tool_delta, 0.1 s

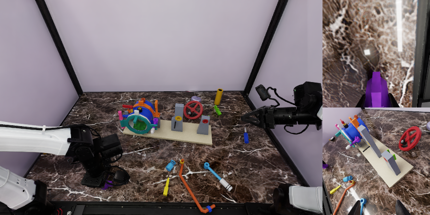R 311 417 430, -75 47 46, 65 39 66, 42. L -235 599 274, -1 100 -1, -15 -1 -99, 28. Camera 634, -1 65 76, 100 2 0

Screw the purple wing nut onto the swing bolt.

R500500500500500500501 L486509453502501501472
